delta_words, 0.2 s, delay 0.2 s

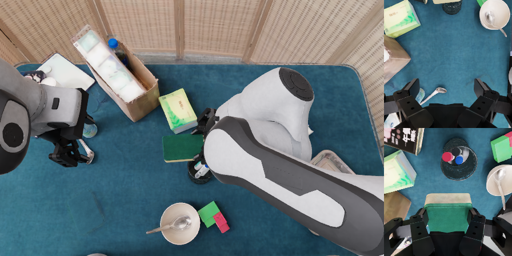R 27 638 196, -44 90 -4, 9 0 -100, 55. L -235 578 188, 21 98 0, 0 0 -100, 85. Camera 865, 2 93 36, 100 -2 0

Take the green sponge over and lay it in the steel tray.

R right 65 up 1 near 17 ccw 6 tipleft 2 close 40 L left 31 up 34 near 4 ccw 1 tipleft 11 open 1
